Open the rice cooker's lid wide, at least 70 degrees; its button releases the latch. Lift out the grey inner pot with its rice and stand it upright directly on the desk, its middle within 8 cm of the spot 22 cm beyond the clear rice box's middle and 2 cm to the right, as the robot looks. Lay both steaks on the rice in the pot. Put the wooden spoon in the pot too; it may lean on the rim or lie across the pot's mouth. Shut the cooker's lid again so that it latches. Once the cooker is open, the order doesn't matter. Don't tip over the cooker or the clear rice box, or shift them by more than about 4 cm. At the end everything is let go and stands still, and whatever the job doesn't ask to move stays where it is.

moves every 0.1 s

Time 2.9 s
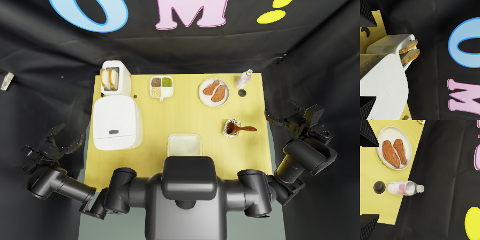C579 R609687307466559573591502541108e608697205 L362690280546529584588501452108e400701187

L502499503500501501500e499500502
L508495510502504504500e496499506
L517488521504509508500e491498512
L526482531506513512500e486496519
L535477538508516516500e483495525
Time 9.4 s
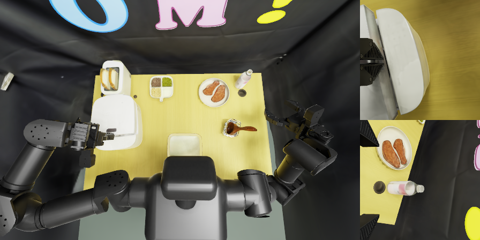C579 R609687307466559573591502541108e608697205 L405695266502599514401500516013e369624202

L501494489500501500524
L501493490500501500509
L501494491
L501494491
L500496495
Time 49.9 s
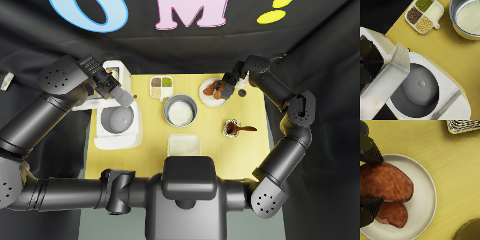C579 R561733341500600499412501547059e602640274 L423663312481596519430500429000e391591232

R499485501 L500506487
R499490501 L500504491
R500491501 L500504491
R500490500 L500505490
R499490501 L500505491
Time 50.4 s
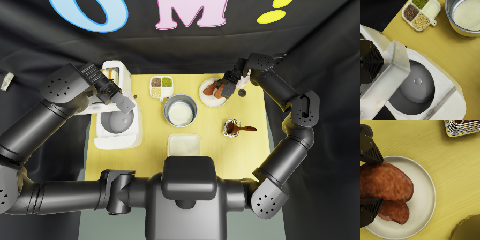C579 R561727341500600500412501547059e603638273 L423666307481596519430500429000e389592228

R499491501 L500505492
R499491501 L500505492
R500491501 L500505492
R500492500 L500505493
R500493500 L500505493
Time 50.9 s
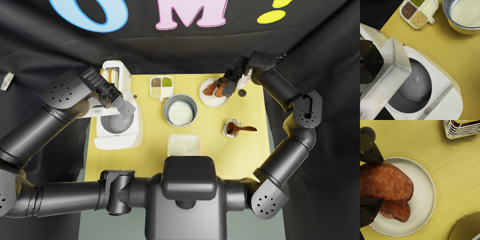C579 R561724341500600500412501547059e603637273 L423668304481596519430500429000e388593226

R499493501 L500504493
R499494501 L500504494
R499494500 L500503495
R499494500 L500503495
R499495501 L500503496
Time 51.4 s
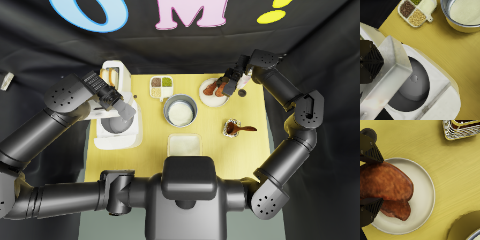C579 R561721341500600500412500547059e603636273 L423669302481596519430500429000e387593225

R500496501 L500503496
R500496500 L500503496
R500495500 L500503496
R499495500 L500503496
R499495501 L500503495
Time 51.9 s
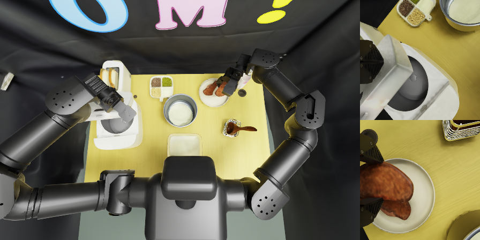C579 R561720341500600500412500547059e603635272 L423670301481596519430500429000e386593224

R500495501 L500503495
R500495501 L500503496
R500494501 L500503496
R500495501 L500503496
R500497500 L500502497
